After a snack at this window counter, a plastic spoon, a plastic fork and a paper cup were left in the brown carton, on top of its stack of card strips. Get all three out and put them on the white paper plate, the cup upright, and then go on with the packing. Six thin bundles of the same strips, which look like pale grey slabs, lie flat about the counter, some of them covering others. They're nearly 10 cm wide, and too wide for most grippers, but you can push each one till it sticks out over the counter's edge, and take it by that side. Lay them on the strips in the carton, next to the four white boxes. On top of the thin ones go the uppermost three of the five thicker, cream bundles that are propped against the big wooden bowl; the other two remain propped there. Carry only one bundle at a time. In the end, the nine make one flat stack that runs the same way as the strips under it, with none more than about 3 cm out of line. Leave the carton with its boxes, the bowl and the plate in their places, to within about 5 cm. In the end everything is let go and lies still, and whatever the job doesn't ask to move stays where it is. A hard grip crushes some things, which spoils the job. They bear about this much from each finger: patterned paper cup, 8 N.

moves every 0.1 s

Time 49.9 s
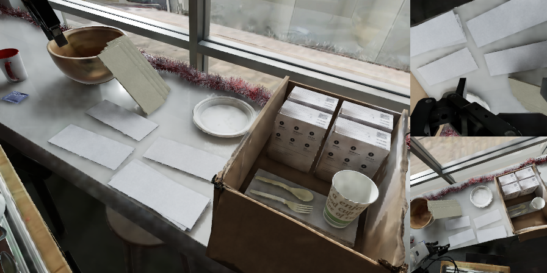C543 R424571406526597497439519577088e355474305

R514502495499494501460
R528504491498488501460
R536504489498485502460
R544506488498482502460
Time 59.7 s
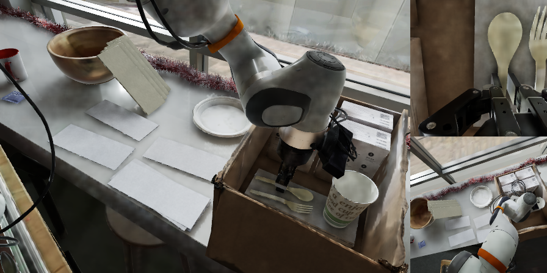C543 R556641361500600500453500412013e459509348

R499501500500500501484
R499501500500500501489
R499501500500500501489
R499501500500500501489
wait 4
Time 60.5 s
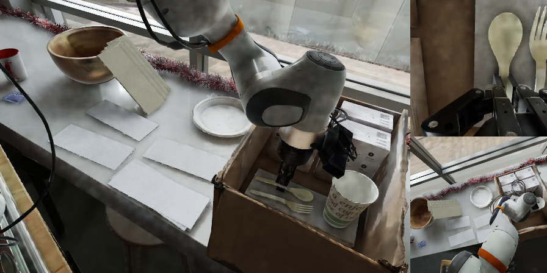C543 R557641361500600500453500412011e459510348

hold
hold
hold
hold
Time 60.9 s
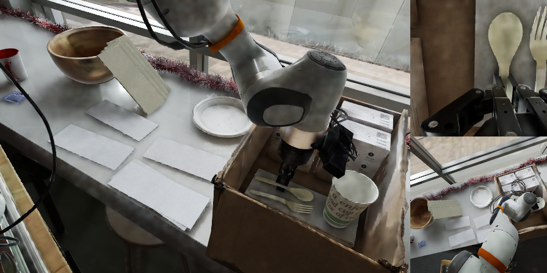C543 R557641361500600500453499412011e459509348

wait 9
R498476500
R498452500
R498428501
R499408503
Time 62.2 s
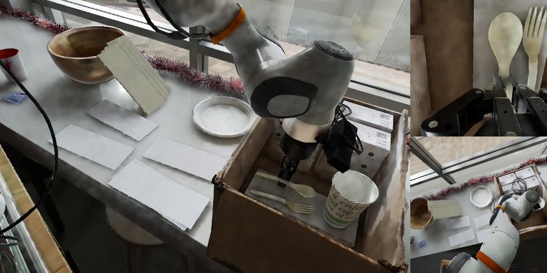C543 R557633361498600500453499412011e457506348

R497423503
R494422502
R490423500
R487418503498503498490
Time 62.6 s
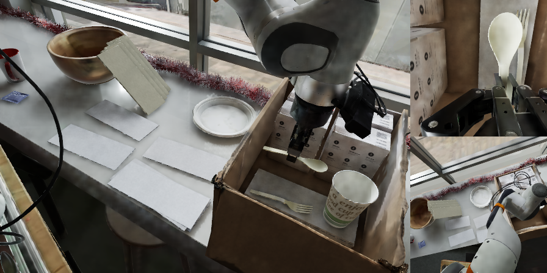C543 R557612363498600501453500412011e451497347

R485411507498506498490
R485431506498505498490e469464491
R481447514498511498490e471469494
R478462521498517498490
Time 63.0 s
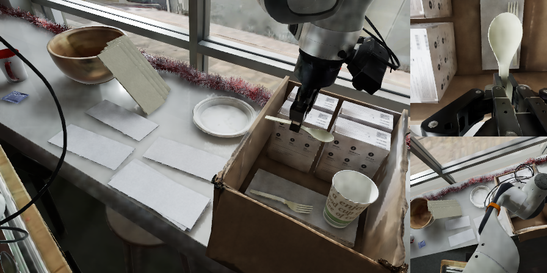C543 R555594367498600501445499416011e445489346

R480475519499515498490
R478484524499518498490
R477490527498522498490
R475494532498525498490
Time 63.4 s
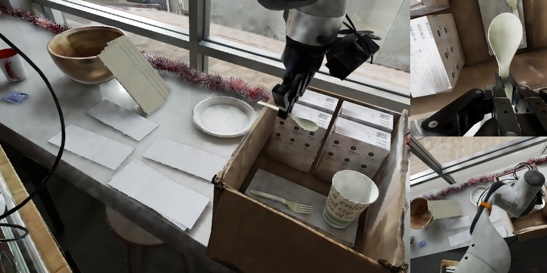C543 R549593375497600500429498429011e442487348

R475495536498527497490
R477495536499527496490
R479494535499528495490
R480494534499528495490
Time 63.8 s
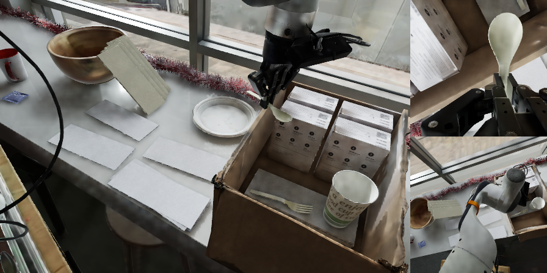C543 R542596388495600499413495451011e439486353

R481494534499529495490
R481494535500529495490
R481495535500529494490
R482495536501529494490
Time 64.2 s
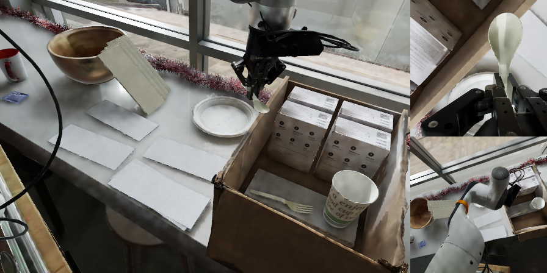C543 R536598400495600498402495479011e437486358

R482496537501529495490
R482496537501529495490
R483497537501529495490
R485499538501529495490
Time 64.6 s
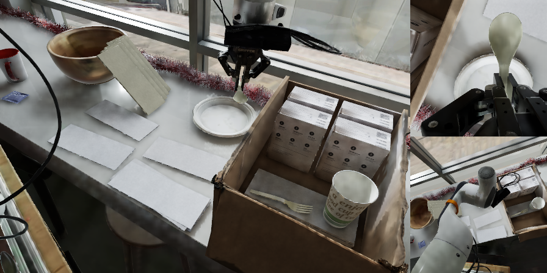C543 R529600412495600498400495508011e434486362

R486500538501529495490
R487505539501528495490
R488509539501527495490
R494507531501521495490
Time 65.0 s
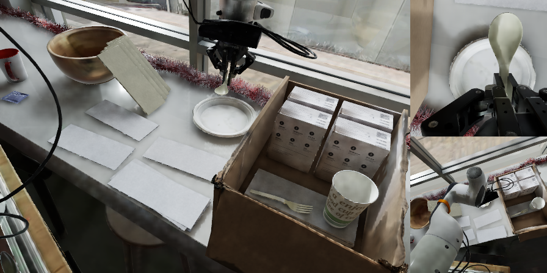C543 R522604423495600498406496535011e432488367

R497513529501516495490
R500519528502513495490
R502525530502512495490e506515514
R504520525502509495490
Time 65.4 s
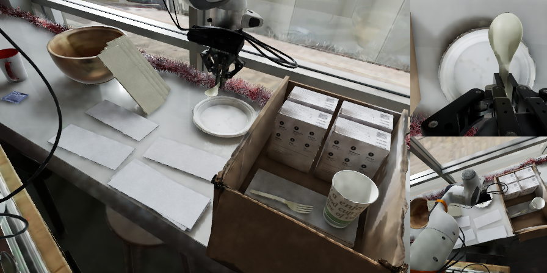C543 R518611430495600498412497548011e432491372

R505523525502506495490
R506525525502503495490
R506530527502502495490
R507524524502502496490
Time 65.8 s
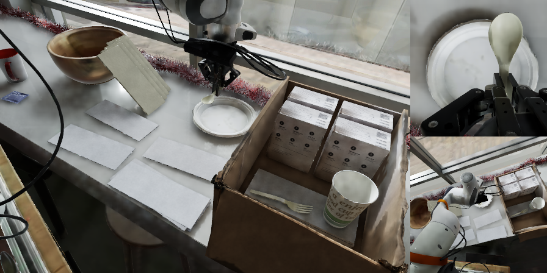C543 R516622435496600497414498551011e435497376

R507526525502501496490
R507528526503501496490
R507531528503501496490
R507525525503501496490
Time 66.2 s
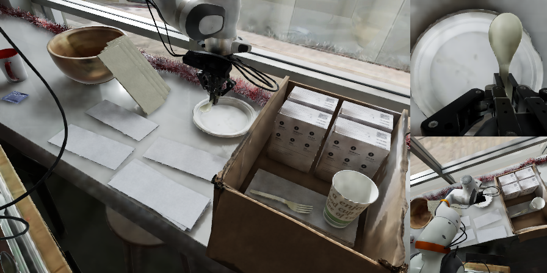C543 R515633440495600497414498551011e437504380

R508524522503501496490
R509521519503500496490
R510518517503500496490
R510509515503500496490
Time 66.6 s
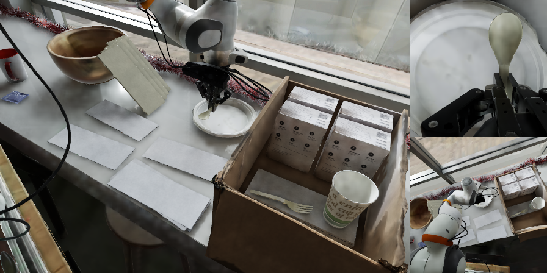C543 R514642442495600497414498551011e439511383

R511506513503501496490
R510504512503501496490
R510503512503501496490
R510503511504501496490
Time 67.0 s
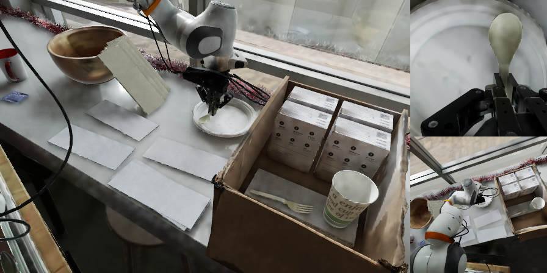C543 R515646442496600496414498551011e440514384

R509501511504500496490
R509500511504500496490
R509500510503500496490
R508502510503500496490
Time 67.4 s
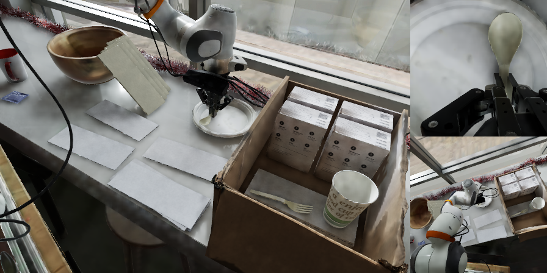C543 R515648443496600497414498551011e440516384

R507502509503500497490
R507502509503500497490
R507502509503500497490
R507502509503500497490
R506501508503500497490
R506501508503500497490
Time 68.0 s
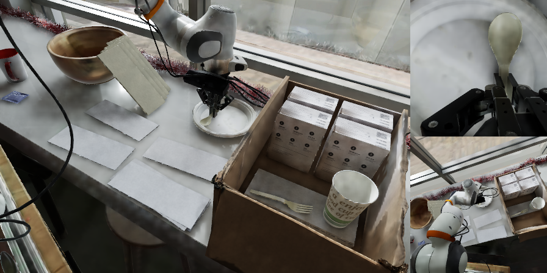C543 R516648444497600497414499551011e440516385

R505500507503500497490
R504500506502500498490
R504500506
R503499504
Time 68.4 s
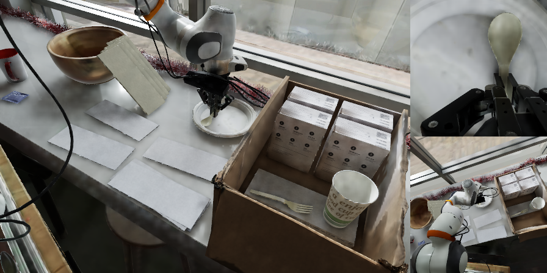C543 R516649445498600499414499551011e440517385

R503498503
R502498501
R502498501
R502498501
R501498500
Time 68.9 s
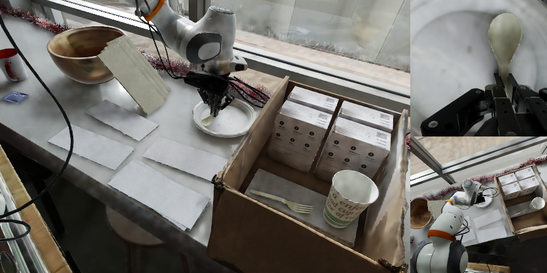C543 R517649445499600500414499551011e441517385

R501498500
R501498499
R501498499
R501498499
R500498499
R500498499
hold
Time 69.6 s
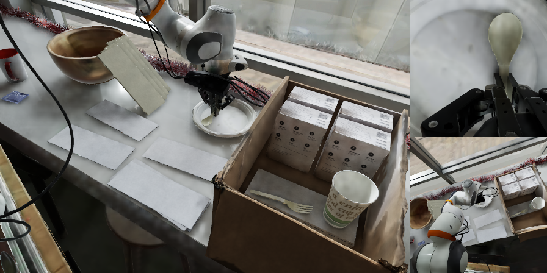C543 R517649445499600500414500551011e441517385

hold
hold
R499499499500500500514
R499499499500500500511
R499499499500500500511
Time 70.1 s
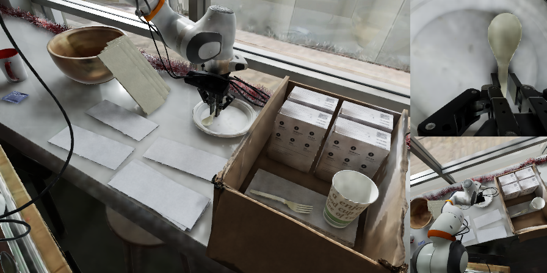C543 R517649445499600499414500551020e441517385

hold
hold
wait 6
R500476498
R500453496
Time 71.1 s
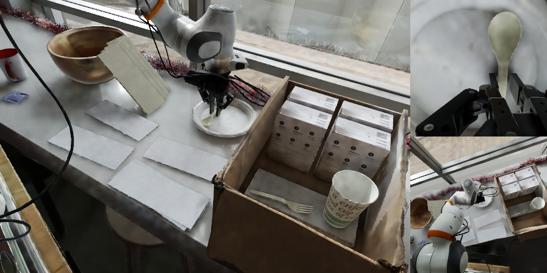C543 R518647446500600500414500551022e440515384

R501433487
R500423476
R498421467
R496424462498500503500
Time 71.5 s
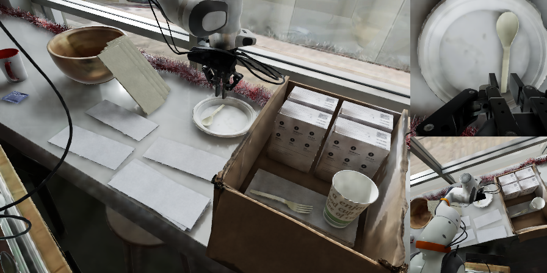C543 R522625442502600501415501553022e437503379

R496430457498496503500
R497434453499492503500
R499445449499485503500
R501454445499479503500
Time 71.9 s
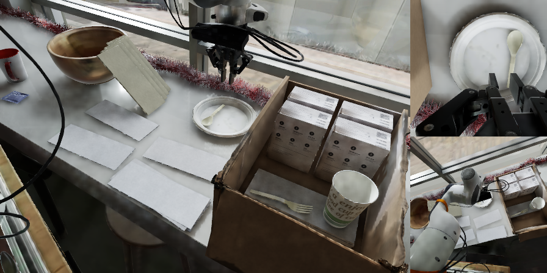C543 R524606430502600501411501546022e433490369

R502469447499475503500
R503480451499473503500
R502488455499471503500
R502492459499471502500
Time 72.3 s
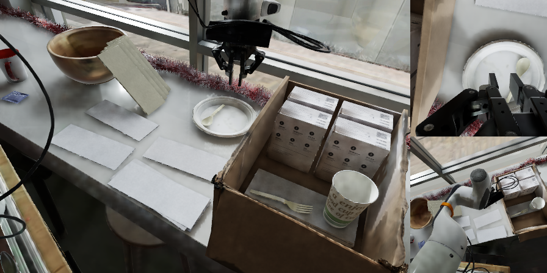C543 R528599415501600500403501522022e432484362

R503492461499470502500
R504491462500470502500
R505489462500470502500
R505489462500471502500
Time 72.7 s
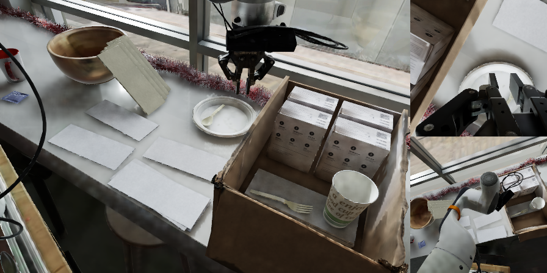C543 R532598402501600499400501494022e432482356

R505489461500471502500
R505489462500471502500
R505489462500471503500
R505489462500471503500
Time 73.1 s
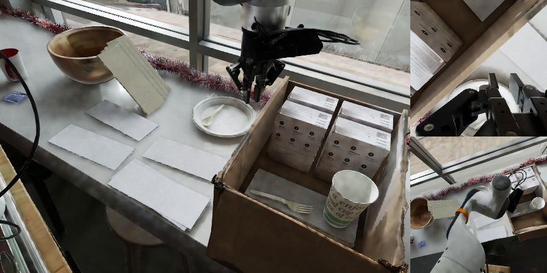C543 R535595390501600499406501467022e432480351

R506489462500470503500
R506489462500470502500
R506489463501470502500e501495480
R506489463501471502500e501496480
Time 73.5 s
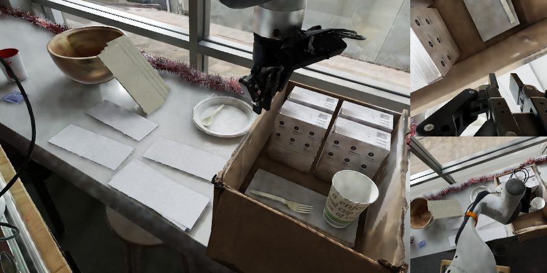C543 R539593378502600499419501442022e433479347

R506488463501471503500
R507488462500471503500
R507489463500471502500
R509489464500471502500
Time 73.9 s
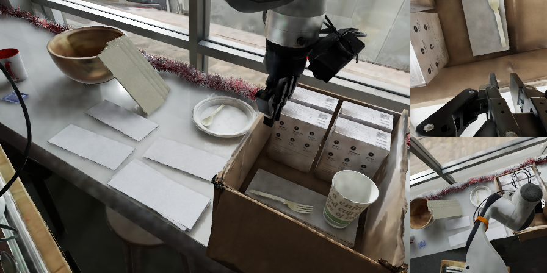C543 R542591365502600499438500422022e434479342

R512501467501474502500
R515512469501477503500
R515518476501482503500
R518531484501488502500
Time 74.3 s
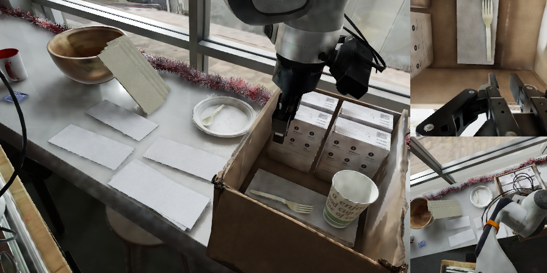C543 R544592354501600498455499411022e435479339

R521540490501492502500
R524545494501495501500
R523538498502496500500
R521534500502497500500e527524495
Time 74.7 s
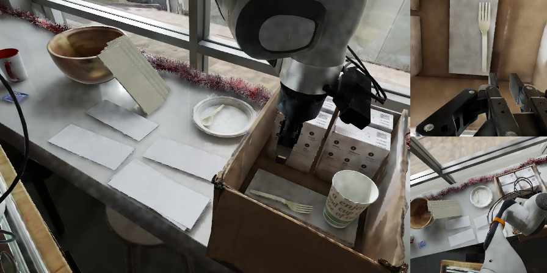C543 R547604350499600498459498409022e441484338

R518529502502498500500e523521493
R516525502
R515522501
R514520502
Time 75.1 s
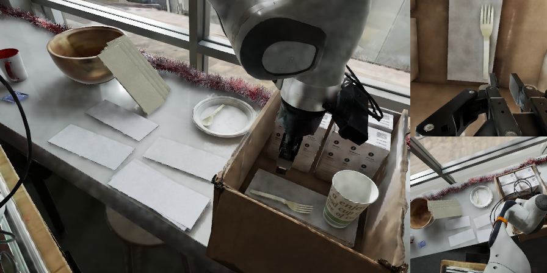C543 R548610350499600498460498409022e445487337

R513517502
R512516503
R512515502
R512515502
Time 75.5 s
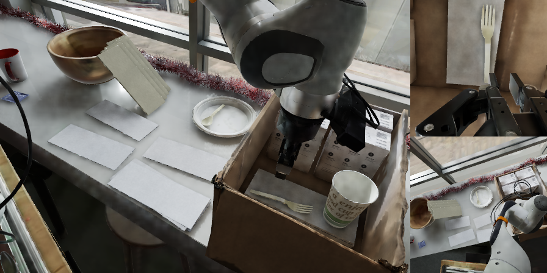C543 R549614350499600498460498408022e447489337

R512515502
R512512502e511511492
R511509502e510510492
R511506501
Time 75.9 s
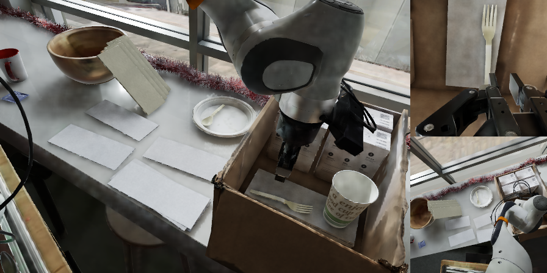C543 R549616350499600498461498408022e448490336

R511505501
R511505502
R510505503
R509505502
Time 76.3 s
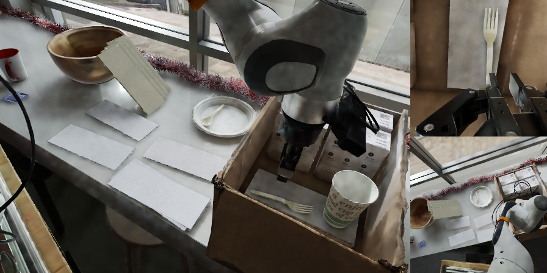C543 R550616350499600499460499408022e449491335

R506505501
R503503500
hold
hold
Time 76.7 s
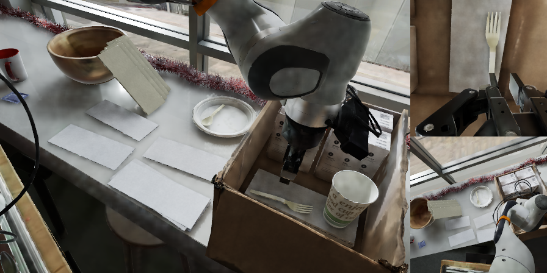C543 R552618350499600499460499408022e450493335

R499498500
R498498500
R498498500
R498498500
R498498500
R498498500
R498499500
R498499500
R497513501500500500506
R496528502500501500506
R496541502500501500505
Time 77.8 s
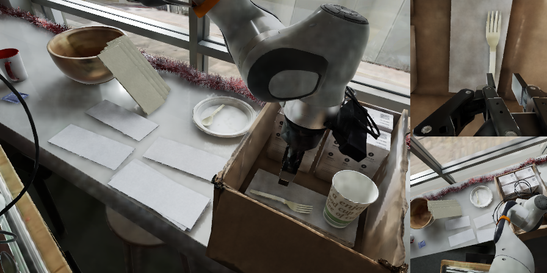C543 R551620351499600500460499409028e451494335

R497540502
R499540502
R501534502
R502529502
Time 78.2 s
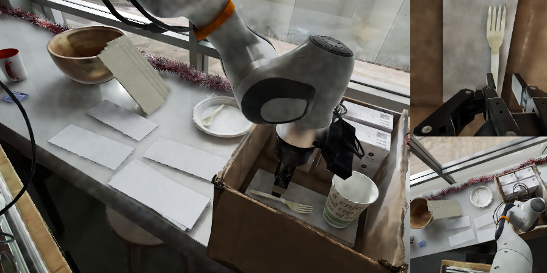C543 R550630351498600500459499409028e454498335

R503522501
R504519501
R505517501
R505516501e507511497
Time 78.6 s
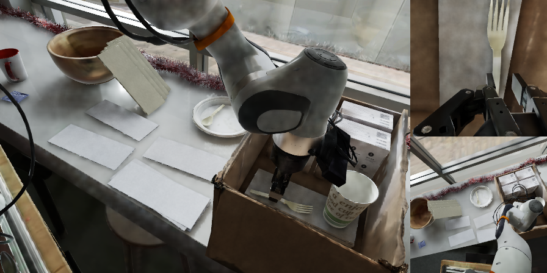C543 R549635351498600500459499409028e456500335

R506516501e507511497
R506516501
R506516500
R506515499
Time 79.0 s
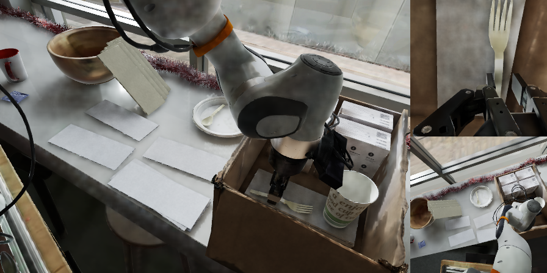C543 R549638351498600499459499409028e457502335

R506513500
R507510500
R507507500
R506506500
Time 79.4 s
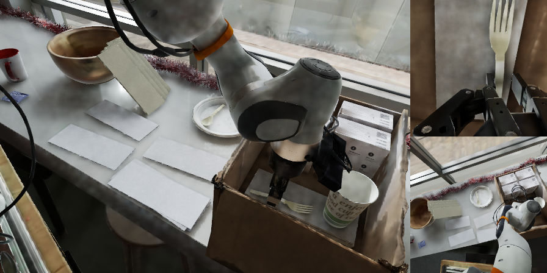C543 R549639351498600499459499409028e457503335

R506506500
R505506500
R504506500
R503504500
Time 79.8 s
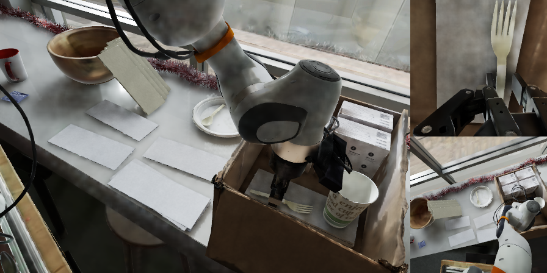C543 R550640351499600499459499409028e458504335

R502502500
hold
hold
hold
hold
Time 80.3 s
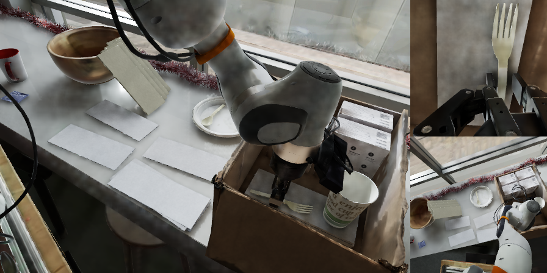C543 R551641351500600499459499409028e458504335

R499500500500500500472
R499500500500500500472
R499500499500500500474
R499500499500500500484
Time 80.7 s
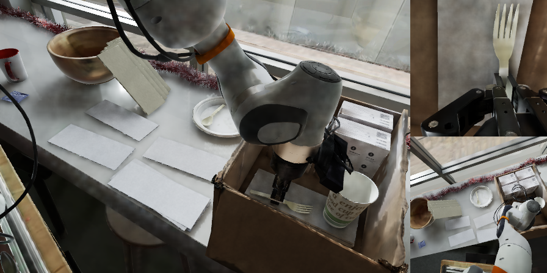C543 R551641351500600500459499409010e458504335

R499500499500500500490
R499500500500500500490
R499500500500500500490
R499500500
R499500500
R499500500
R499500500
R499500500
R499500500
R499500500
R499500500
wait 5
R498477500
R498453500
R497430500
R493413501
